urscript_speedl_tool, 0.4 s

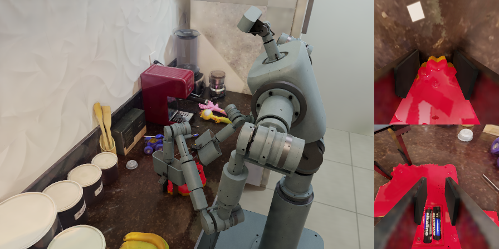R -9 877 966, -73 67 -11, -14 1 99, 26. L -71 934 862, 0 100 -1, -78 0 63, 47. Camera 948, 0 56 83, 100 0 0

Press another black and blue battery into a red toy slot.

speedl(in_tool([-0.015, -0.007, -0.015, 0.00, 0.01, 0.00]), a=5) # right
rq_move(255) # right
speedl(in_tool([0.000, 0.000, 0.000, 0.00, 0.00, 0.00]), a=5) # left
rq_move(246) # left
